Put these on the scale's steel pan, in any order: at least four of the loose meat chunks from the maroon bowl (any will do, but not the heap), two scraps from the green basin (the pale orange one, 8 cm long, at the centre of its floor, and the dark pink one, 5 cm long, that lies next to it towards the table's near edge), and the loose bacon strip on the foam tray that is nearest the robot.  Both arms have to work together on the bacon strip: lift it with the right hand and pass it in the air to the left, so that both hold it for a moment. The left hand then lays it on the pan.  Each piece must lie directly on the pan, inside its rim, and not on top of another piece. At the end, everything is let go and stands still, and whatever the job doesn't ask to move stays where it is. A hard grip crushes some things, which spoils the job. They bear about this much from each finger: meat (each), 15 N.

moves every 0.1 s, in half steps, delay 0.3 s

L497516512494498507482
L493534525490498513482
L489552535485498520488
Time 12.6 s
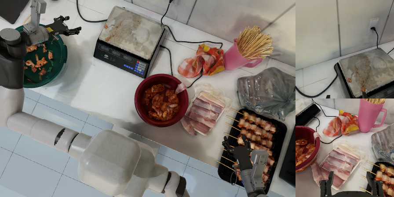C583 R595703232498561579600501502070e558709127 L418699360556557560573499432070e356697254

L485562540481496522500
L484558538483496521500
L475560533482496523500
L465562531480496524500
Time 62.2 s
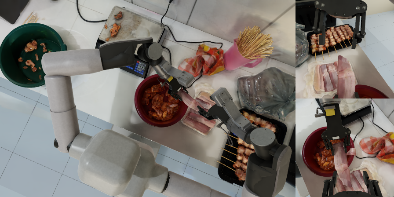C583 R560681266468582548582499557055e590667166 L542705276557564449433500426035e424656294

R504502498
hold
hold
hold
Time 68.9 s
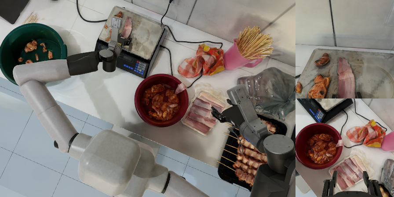C583 R569670264483585549590494542055e578649160 L471737364519565574597501474046e385676289

L520484456493520503500
L523498439489528505500
L520498452491522504500
L519496454492522506500
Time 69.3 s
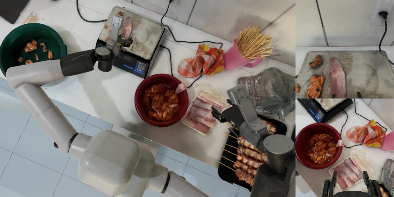C583 R569670264483585549590494542055e578649160 L474731357527570566593500462046e382674287

L526500440490528507500e492506497
L521498454493522503500e494510496
L520502452492522506500
L523504437489528509500
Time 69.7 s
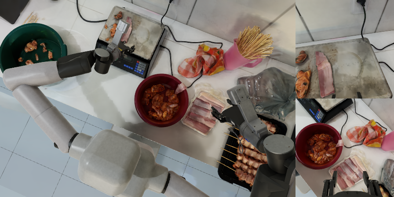C583 R569670264483585549590494542055e578649160 L479731346534576556584501446046e381673286

L522498451492522506500
L521496454494520507500
L525500438491528510500
L522498451494522507500
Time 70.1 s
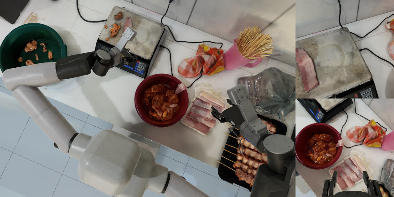C583 R569670264483585549590494542055e578649160 L483732334539581543573501431046e381673285

L521498454494522507500
L525502438492528512500
L521500454495522509500
L521498454497522508500
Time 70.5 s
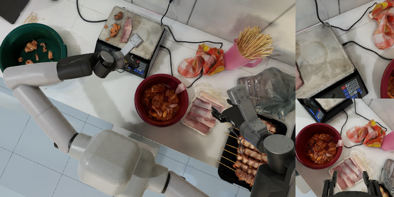C583 R569670264483585549590494542055e578649160 L487732324540586532561501421046e383671287

L524500441494528511500
L520498452495522509500
L521498454498522510500e531458501
L524500441497528512500e542448501
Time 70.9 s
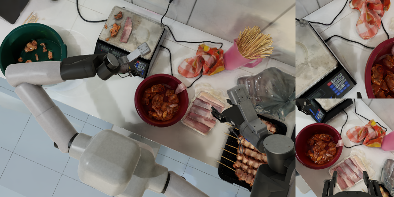C583 R569670264483585549590494542055e578649160 L491732315538590522548501412046e386668288

L516500458499522512500
L514504459499522512500
L520510445498528516500
L517508455499520512500e542456497
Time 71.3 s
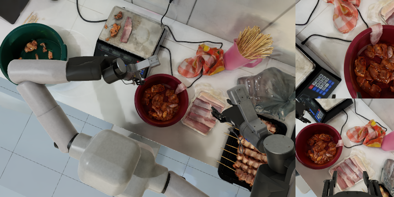C583 R569670264483585549590494542055e578649160 L495732303535593513531501405046e393661289

L515516456499520512500e547452492
L511524451499528518500
L507518462499520513500
L505530467499516513500e549474496
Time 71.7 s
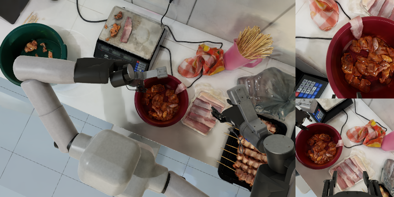C583 R569670264483585549590494542055e578649160 L499734294528596506516501401046e401656290

L503546462500522520500e566472495
L499542468499520518500
L498544475500514515500
L495548478500512515500e554484494
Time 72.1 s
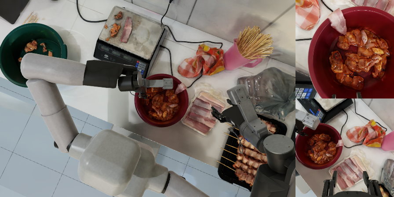C583 R569670264483585549590494542055e578649160 L500739286518598502500502400046e411651290

L494550476498512516500e558476487
L492538488501510513500
L497526493501508508500
L497524493500504504500e530480484
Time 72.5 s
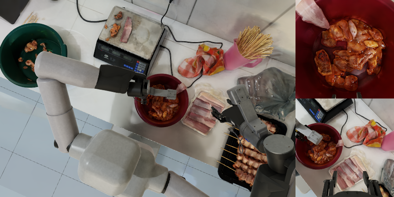C583 R569670264483585549590494542055e578649160 L499749280507600500489500401046e422649290

L498522495e530472478
L495518502502502504500
L495516498
L497516497499502503500e522488486
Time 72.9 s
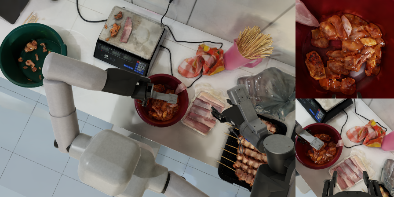C583 R569670264483585549590494542055e578649160 L499754278503600499485500401046e429647288

L498518496e524484485
L497514503503502503500
L498508501
L500504500
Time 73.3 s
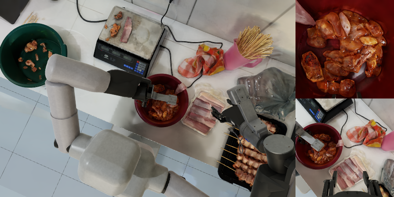C583 R569670264483585549590494542055e578649160 L499757277501600499484499401046e433644286

hold
hold
hold
L502506499
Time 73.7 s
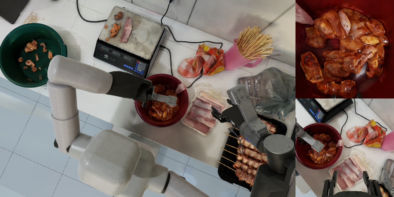C583 R569670264483585549590494542055e578649160 L499758278500600500483500401046e435643285

L505512498500504500500
L507514495
L508514492498506501500
L507512495
L505508496
L503510497
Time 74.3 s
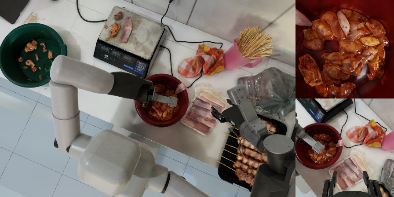C583 R569670264483585549590494542055e578649160 L500761277500600500480500402046e437645286

L502512499
L499516498
L500516500
L499516498
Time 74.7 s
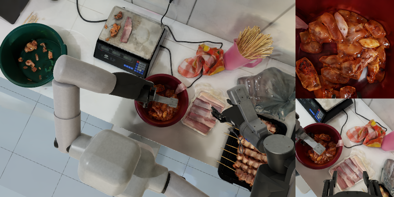C583 R569670264483585549590494542055e578649160 L500762277500600500479500402046e438646286

L500516500
L500512500
L500508500e496514511
L500508500e494516511
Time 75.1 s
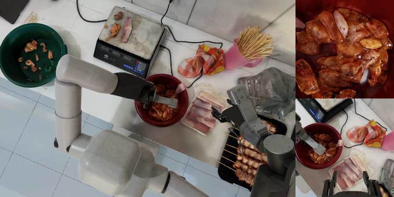C583 R569670264483585549590494542055e578649160 L501766276500600500480500402046e439648287

L499510498
L500500500
hold
hold
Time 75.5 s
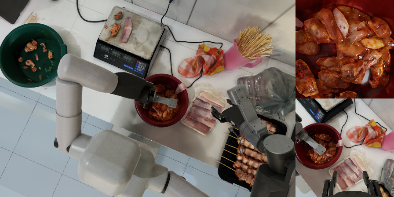C583 R569670264483585549590494542055e578649160 L500767277500600500480500402046e439650288

hold
L500498500500500500495
L500498500500500500495
L500498500500500500495
L500498500500500500495
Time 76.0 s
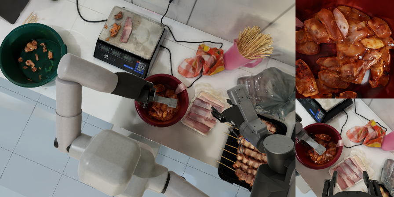C583 R569670264483585549590494542055e578649160 L500767277500600500480500402046e439650289

L500500500500500500495
L500500500500500500495
L500500500500500500495
L500500500500500500495
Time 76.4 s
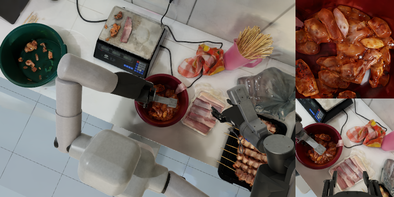C583 R569670264483585549590494542055e578649160 L500767277500600500480500402040e439650289

L500500500500500500495
L500500500500500500495
L500478500500500500495
L500456500500500500507
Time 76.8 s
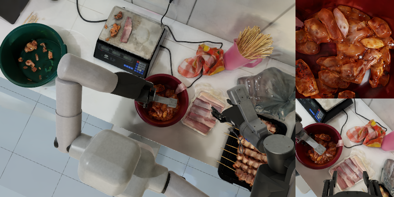C583 R569670264483585549590494542055e578649160 L500767277500600500480500402036e439650288

L505426507503500497500
L508410512
L512398527506498493500e466438454
L516396541509498491500e467436449
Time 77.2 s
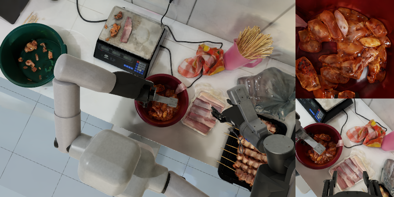C583 R569670264483585549590494542055e578649160 L500761277499600500480500402036e436646287

L513410573510492493500
L512430591506486493500
L511458589501482493500e492486486
L506478578500484496500e508484483
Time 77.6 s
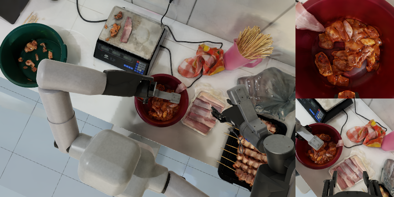C583 R569670264483585549590494542055e578649160 L502742283502600503480504402036e430637280

L501484581504486498500
L502488578503484497500
L503494575501484497500
L501496576499484498500
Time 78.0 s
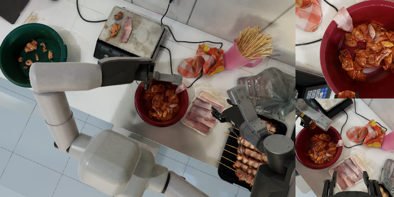C583 R569670264483585549590494542055e578649160 L503734299506600505490506401036e428635278

L503496575499484498500
L503498575499486498500
L503498575499486498500
L503498575501484497500
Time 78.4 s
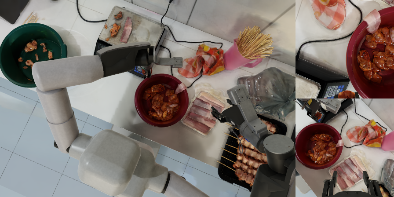C583 R569670264483585549590494542055e578649160 L504732316507600506502506400036e430638281

L503498575501484497500
L503498575501486497500
L502498578501486497500e518540527
L504498577501486497500e519546529
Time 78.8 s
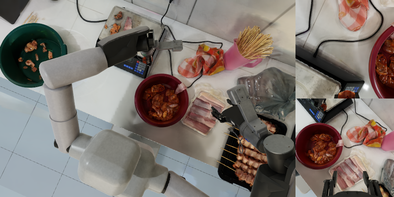C583 R569670264483585549590494542055e578649160 L504731331508599507512506401036e434642284

L507500571498484496500
L506502572498484496500
L503504575501486497500
L500506570502486499500e537558519
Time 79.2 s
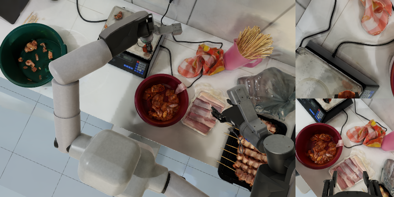C583 R569670264483585549590494542055e578649160 L505730344509599509521507402036e438648288

L503506540502492499500e519546518
L509520520498494496500
L505528515
L502532519500496500500
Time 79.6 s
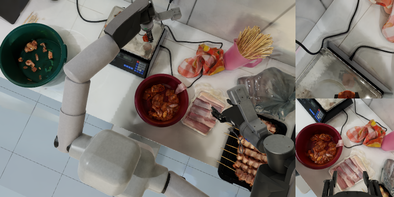C583 R569670264483585549590494542055e578649160 L505730359509599511531507405036e445658291

L502528514
L500518511e504530509
L500516504e496524511
L507518497
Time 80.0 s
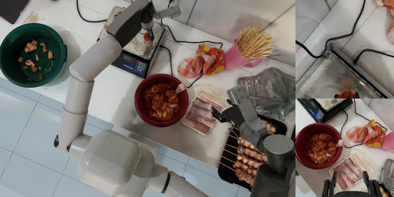C583 R569670264483585549590494542055e578649160 L505734361510599510533507406036e447663292

L504518498
L500518500
L501518497
L501514497
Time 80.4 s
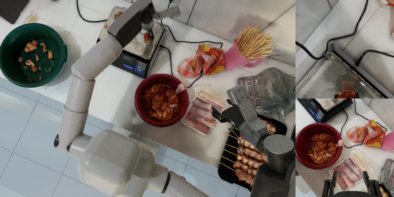C583 R569670264483585549590494542055e578649160 L505737363509599511533507406036e447666294

L501508497497500499514
L501504497497500499512
L500502500500500500508
hold
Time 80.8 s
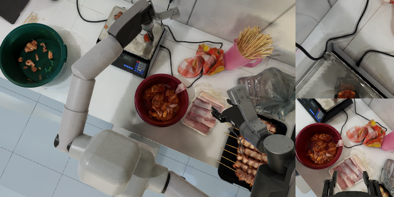C583 R569670264483585549590494542055e578649160 L505740363510599510533506406039e447667294

hold
hold
hold
hold
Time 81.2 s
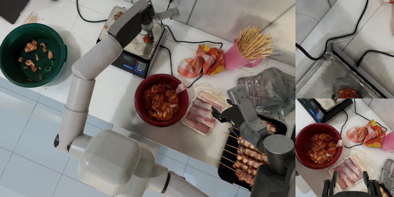C583 R569670264483585549590494542055e578649160 L505740363510599510533506406047e447667294

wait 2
L501478497
L501454497
L504448474501510502500
L504458450501520502500
L506470438499524503500
L507482436499524503523
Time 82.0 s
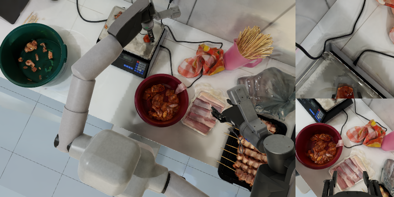C583 R569670264483585549590494542055e578649160 L506734360509599509531506405047e445664293

L507492431499526503523
L506498425498528501515
L507498427499526503500
L506498425499526503500e484464483
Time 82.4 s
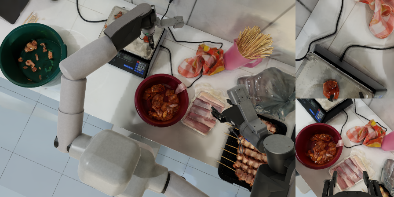C583 R569670264483585549590494542055e578649160 L507731349509599507516505401060e440656292

L509498426499528503500e489462481
L502498431500528504500
L504500430500526504500
L505498428500526504500
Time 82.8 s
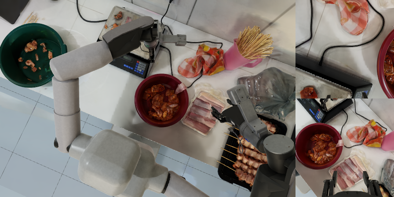C583 R569670264483585549590494542055e578649160 L509731333509600504497504400069e435651290

L507498427500528504500
L507500427501528502500
L505504428501526502500
L506510430500528504500e506476480
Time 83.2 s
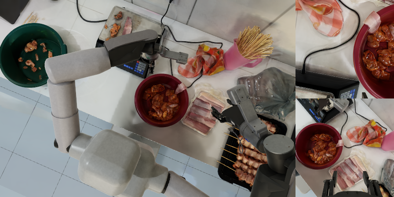C583 R569670264483585549590494542055e578649160 L510732319506600502479503402069e433646287

L506514430500528504500e513478479
L502518436502526504500
L501530438502526504500
L502540440502526504500
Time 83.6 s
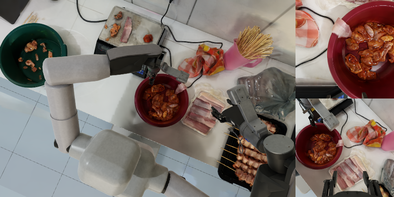C583 R569670264483585549590494542055e578649160 L511733304504600500460502408069e433643285

L502548440500526504500
L501532462499516503500
L499538472499514503500
L500546476500514500500
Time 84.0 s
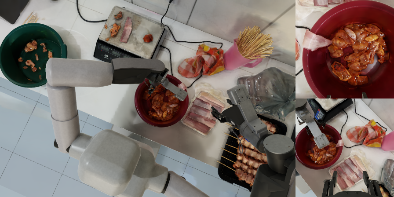C583 R569670264483585549590494542055e578649160 L512740292502600501445502417069e435642284

L498550470499514503500
L497540477499510503500
L497532484501508502500
L497528488501506502500e505524515
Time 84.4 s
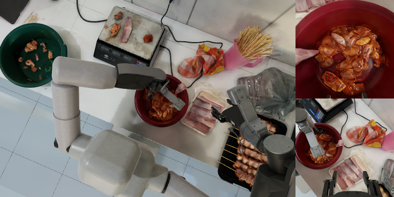C583 R569670264483585549590494542055e578649160 L512748286501600500436501423069e438645285

L497524493e503524516
L500520491
L500516496500502500500
L501516497
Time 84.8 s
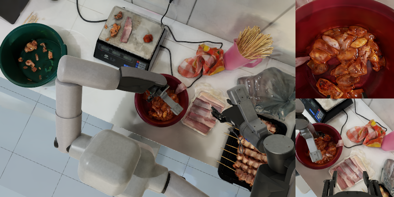C583 R569670264483585549590494542055e578649160 L511754283500600501432501426069e440648287

L498516496500504500500
L498516496
L497512499e498516510
L498506501e498514510
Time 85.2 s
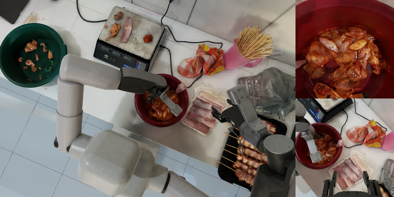C583 R569670264483585549590494542055e578649160 L512757283500600501432501427069e441651289

hold
hold
hold
hold
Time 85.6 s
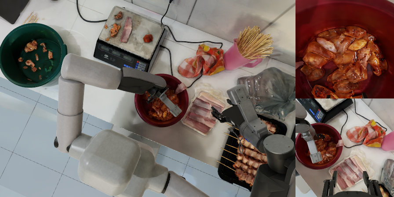C583 R569670264483585549590494542055e578649160 L511759282500600501431501428069e441653290

L503504497
L505510496
L507514495
L508512494
L508512494
L507508497
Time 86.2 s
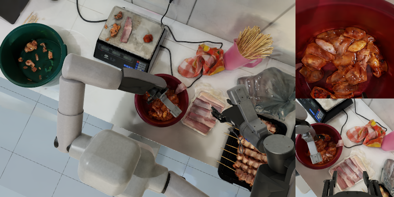C583 R569670264483585549590494542055e578649160 L512760282500600501431500428069e441654290

L504510498
L503512501e500518509
L501516502e500520511
L502516499
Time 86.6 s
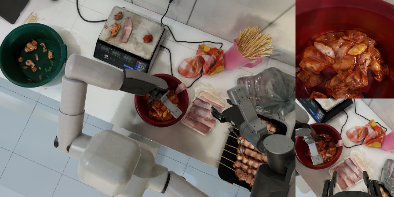C583 R569670264483585549590494542055e578649160 L513762281500600501431500428069e443655291

L503514501
L501516502
L499512503
L499510503
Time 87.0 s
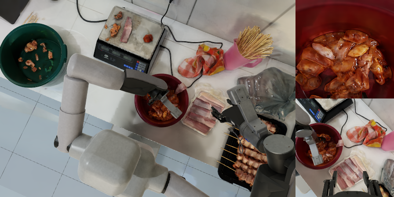C583 R569670264483585549590494542055e578649160 L513765280500600500431500428069e443658292

L502510504
L500512504
L500510504
L500500500
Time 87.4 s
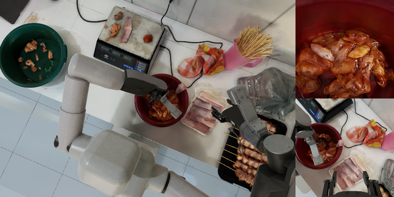C583 R569670264483585549590494542055e578649160 L513767280500600500431500428069e443660292

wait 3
L500500500500500500495
L500498500500500500495
L501498502500500500495
L501500502500500500495
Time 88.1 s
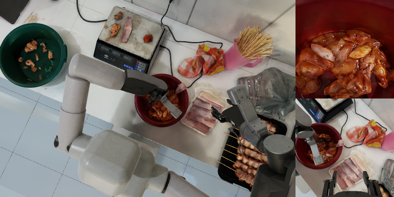C583 R569670264483585549590494542055e578649160 L513767280500600500431500428069e444660293

L501500502500500500495
L502500504500500500495
L502500504500500500495
L502500504502500499495
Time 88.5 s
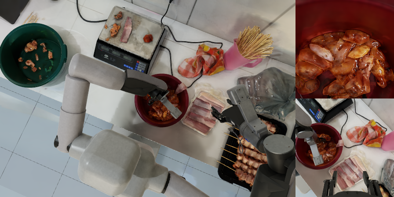C583 R569670264483585549590494542055e578649160 L513767280500600500431500428064e444660292

L502500504502500499495
L502500504500500500495
L502500504500500500495
L502500504500500500507
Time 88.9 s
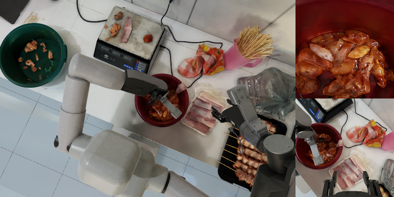C583 R569670264483585549590494542055e578649160 L513767280500600500431500428061e444660292

hold
hold
L499478503
L499456503
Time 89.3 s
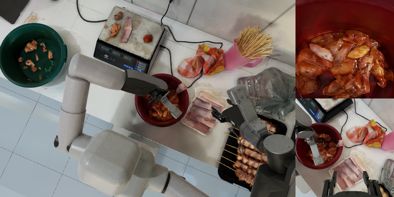C583 R569670264483585549590494542055e578649160 L513767280500600500431500428061e444659292

L505424507504490494500
L510406509504482489500
L515398515506476484500
L515398520510470483500
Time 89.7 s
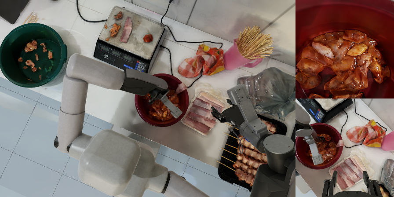C583 R569670264483585549590494542055e578649160 L513762281500600500432500427061e442657291

L509410531508466483500e460448474
L504422544504466485500e464444468
L495440568504468489500
L491458574500470491500
